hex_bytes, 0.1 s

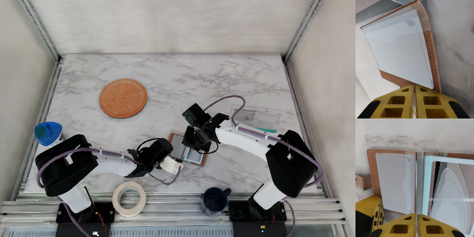R 57 884 401, -28 94 16, 91 32 -28, 0. L -35 932 403, 32 73 61, -46 68 -57, 0. Camera 944, 1 86 51, 100 -1 0

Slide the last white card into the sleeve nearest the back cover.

7FA81A7FF89380180DFFF800800800800800800FFF
